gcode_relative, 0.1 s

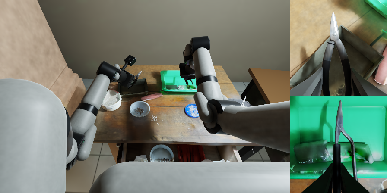R 651 -158 96, 38 0 -92, 0 -100 0, 10. L 652 130 76, 52 -44 -73, -66 -75 -2, 40. Base. Camera 62 57 574, 69 0 -72, 0 -100 0

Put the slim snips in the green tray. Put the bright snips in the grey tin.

T1 G91 G1 X3.1 Y6.9 Z-10.4 A0.1 B0.3 C0.4 S0.0
T2 G91 G1 X0.2 Y1.1 Z-12.6 A-0.1 B0.6 C-0.1 S29.4
